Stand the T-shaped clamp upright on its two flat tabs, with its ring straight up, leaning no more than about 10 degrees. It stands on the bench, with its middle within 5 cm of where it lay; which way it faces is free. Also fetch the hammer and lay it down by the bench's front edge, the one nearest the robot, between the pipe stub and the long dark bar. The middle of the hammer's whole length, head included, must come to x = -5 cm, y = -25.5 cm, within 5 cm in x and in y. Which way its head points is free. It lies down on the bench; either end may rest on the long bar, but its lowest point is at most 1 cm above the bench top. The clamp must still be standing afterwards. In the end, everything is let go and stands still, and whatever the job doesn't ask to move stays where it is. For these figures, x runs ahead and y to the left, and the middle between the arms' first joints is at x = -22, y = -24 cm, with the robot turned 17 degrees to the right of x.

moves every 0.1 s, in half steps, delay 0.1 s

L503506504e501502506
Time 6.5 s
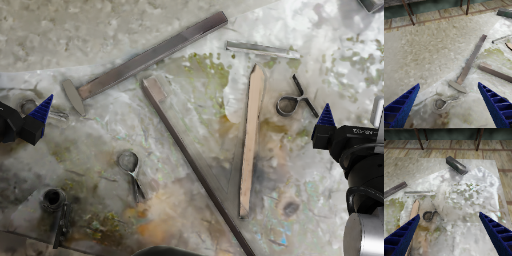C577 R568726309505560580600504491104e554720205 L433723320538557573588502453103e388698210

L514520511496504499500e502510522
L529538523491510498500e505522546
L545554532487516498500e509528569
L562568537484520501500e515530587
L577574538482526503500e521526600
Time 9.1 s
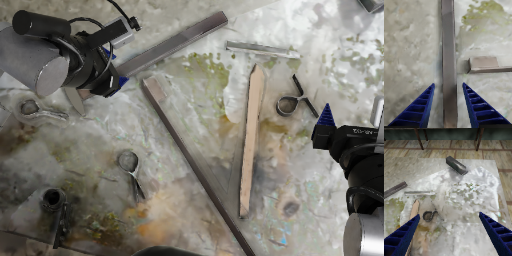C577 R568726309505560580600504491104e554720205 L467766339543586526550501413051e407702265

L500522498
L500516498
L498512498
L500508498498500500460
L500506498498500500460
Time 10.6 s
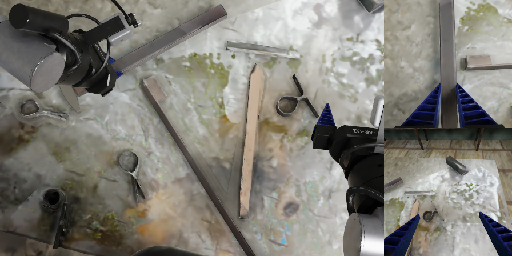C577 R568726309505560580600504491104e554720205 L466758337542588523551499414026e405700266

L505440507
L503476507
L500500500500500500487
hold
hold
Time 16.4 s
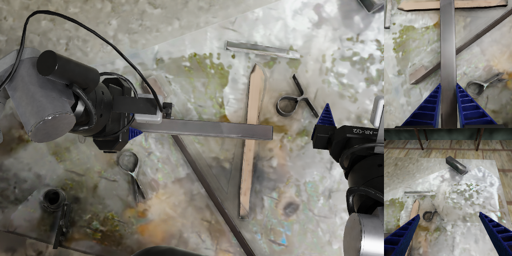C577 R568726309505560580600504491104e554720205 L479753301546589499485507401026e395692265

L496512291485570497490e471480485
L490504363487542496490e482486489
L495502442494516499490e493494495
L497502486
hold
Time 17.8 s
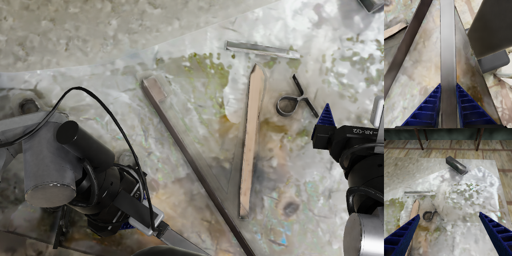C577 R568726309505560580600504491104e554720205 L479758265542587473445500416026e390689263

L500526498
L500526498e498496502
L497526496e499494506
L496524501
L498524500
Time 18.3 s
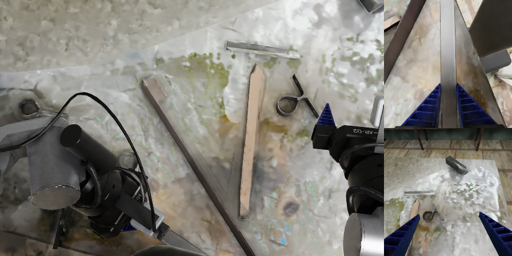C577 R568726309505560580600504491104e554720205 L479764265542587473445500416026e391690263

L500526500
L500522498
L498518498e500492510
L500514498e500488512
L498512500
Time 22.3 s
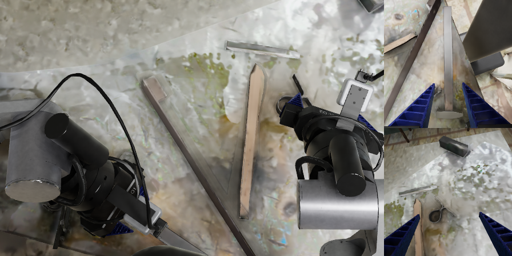C577 R558743315514570570595511470104e554719211 L479742265542587472445500416049e388675271

R462558513495518493500e501496524
R468552514500518490500e501494524
R472546512502514487500e502494522
R478538510505512485500e502494522
R480530510509512484500e502494520
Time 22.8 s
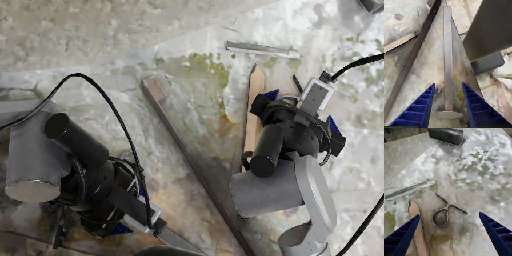C577 R551756319531568566588505453104e554718216 L479742265542587472445500416049e388675271

R482526510511508486500e501496518
R486518511511504486500e503496516
R489512508512504488500e502496512
R491508508512502489500e502496510
R493506505509500492500e503498506
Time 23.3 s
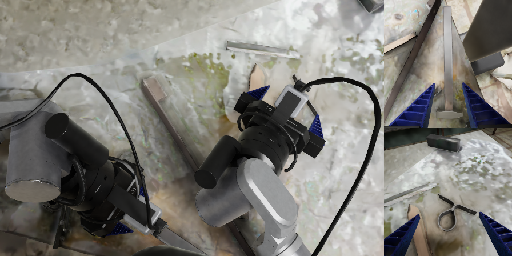C577 R547760321543557570585501447104e554717220 L479742265542587472445500416049e388675271

R496502503505498495500e503498504
Re502500502
hold
hold
hold
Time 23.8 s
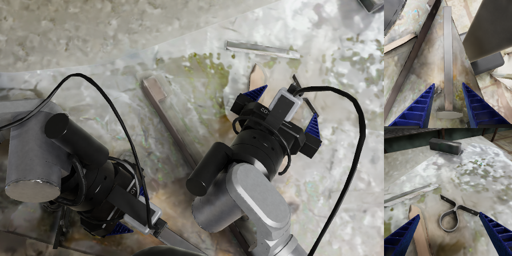C577 R547761321544553572585500448104e555716221 L479742265542587472445500416049e388675271

hold
R500502502500500500460
R500504502500500500460
R500514500500502500467
R500524500500502500486e512492518
R498530500498500500495e514490522
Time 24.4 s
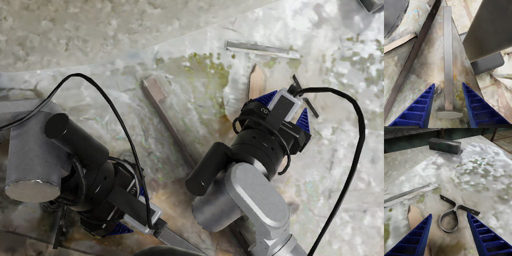C577 R547763322545553572585501447060e555716221 L479742265542587472445500416049e388675271

R502526502
R500522500
R500520500500502500500
R500514500e505492517
R498512500e510490520
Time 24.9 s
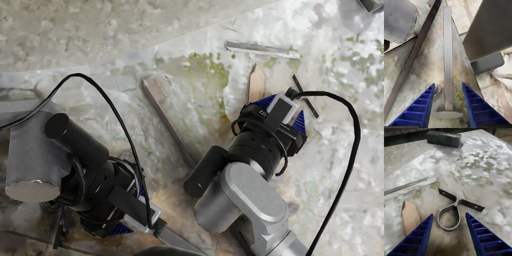C577 R547768322545553571584501446058e556715224 L479742265542587472445500416049e388675271

R502504502500500498460
R500502500500500498460
R500500500500500500460
R500500500500500500463
R500500500500500500463
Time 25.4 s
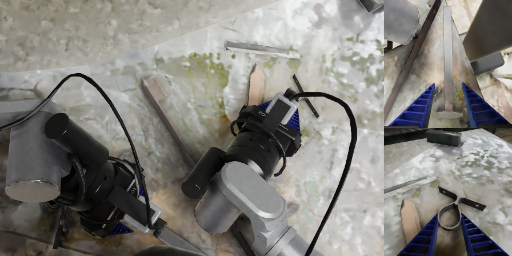C577 R547769322546553572584500446038e558714226 L479742265542587472445500416049e388675271

R500500500500500500463
R500482500
R500464500
R498428502
R498404502
R497434507e518486519
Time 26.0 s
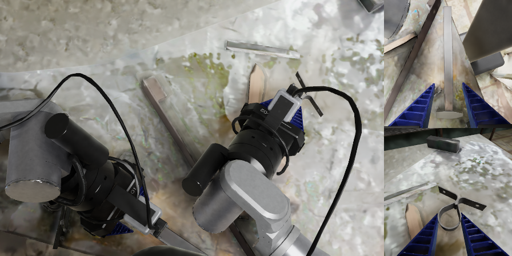C577 R547760321546554571584499446039e559713227 L479742265542587472445500416049e388675271

R497478505e511490514
hold
hold
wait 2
R500502500495502515490
R498504502490506531490
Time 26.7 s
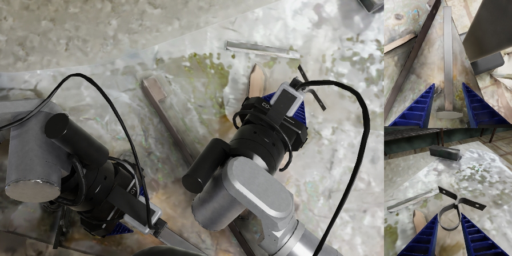C577 R546755322544555571584501446039e562712229 L479742265542587472445500416049e388675271

R503498506491508536490
R501500504489506539490
R505502503489506537490
R505500503491508536490
R503502504489508537490e525488503
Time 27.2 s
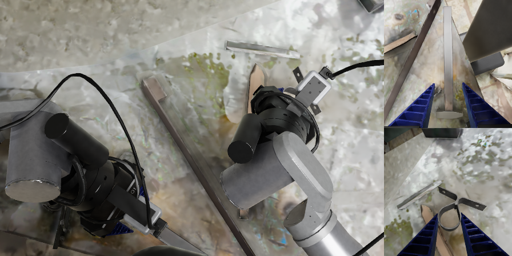C577 R545756322527574562577522441039e566710229 L479742265542587472445500416049e388675271

R505502503489506537490e527486505
R507498507490506534490
R507500505490508534490
R505502505489508537490
R505504505489508537490
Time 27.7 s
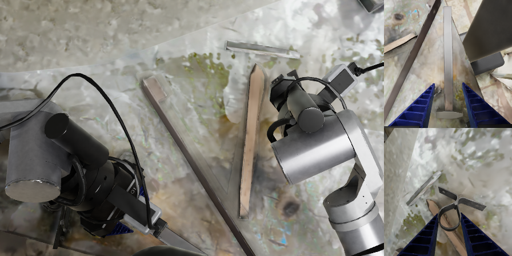C577 R545757322502585552563539434039e570708230 L479742265542587472445500416049e388675271

R507502505489508537490
R507502503489508537490
R507502505488508535490
R505504505488508535490
R505504505489508537490
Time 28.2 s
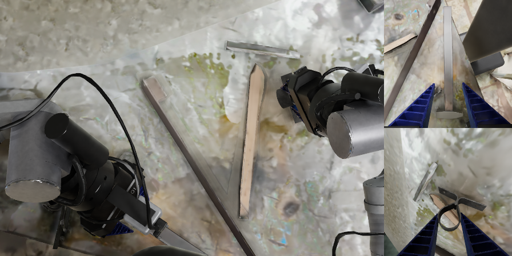C577 R544757323476587544544550425039e573706231 L479742265542587472445500416049e388675271

R505504505489508537490
R503504506487508537490
R503502504487508537490
R502504502487508537490
R502504502487508537490
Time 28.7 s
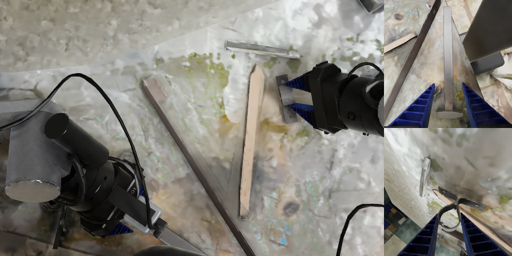C577 R544758323450578537522553418039e573703236 L479742265542587472445500416049e388675271

R500510502492504522490
R502514502497502507490
R498512500
R498508502
R498510502
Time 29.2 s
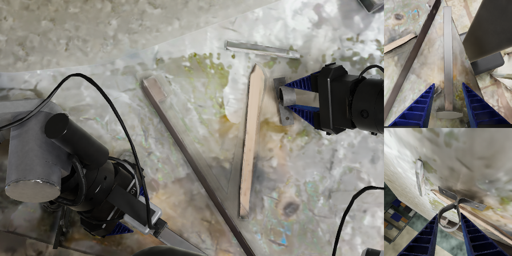C577 R544760324441573534514551415039e573700240 L479742265542587472445500416049e388675271

R500510502
R500508500
hold
hold
hold
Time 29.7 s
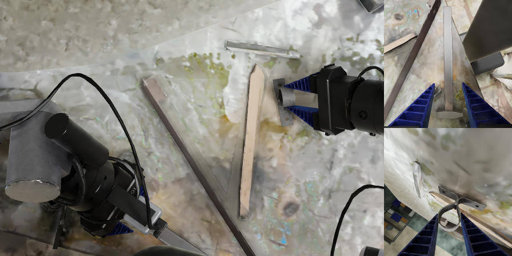C577 R544762324441573534514551415039e573700240 L479742265542587472445500416049e388675271

hold
R498500500500500502529
R500500500500500500529
R500500500500500500524
R500500500500500500506
hold
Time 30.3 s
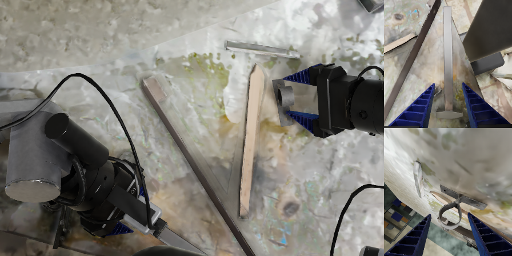C577 R544762324441573535513551415065e573700240 L479742265542587472445500416049e388675271

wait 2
R500476500
R500452500
R520438490
R537438479
R546440475
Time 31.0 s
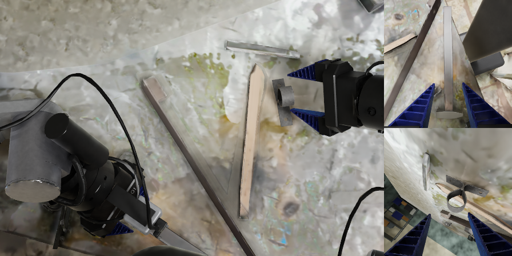C577 R546752322440573534513551415066e575700238 L479742265542587472445500416049e388675271

R544440475
R528466486
R509490496
hold
hold
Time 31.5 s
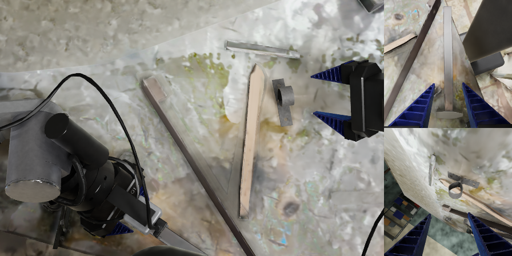C577 R553743319441573535513552415066e580699235 L479742265542587472445500416049e388675271

hold
hold
hold
hold
hold
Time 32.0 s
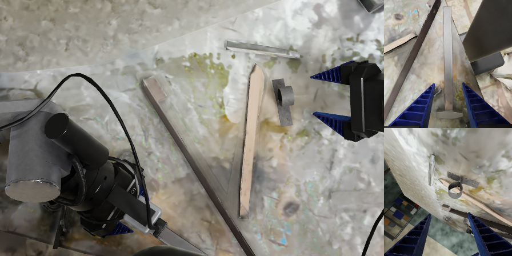C577 R553743319441573535513551415066e580699235 L479742265542587472445500416049e388675271

hold
hold
hold
hold
hold
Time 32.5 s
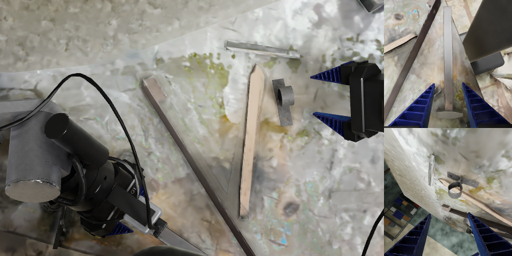C577 R553743319441573535513551415066e580699235 L479742265542587472445500416049e388675271

done
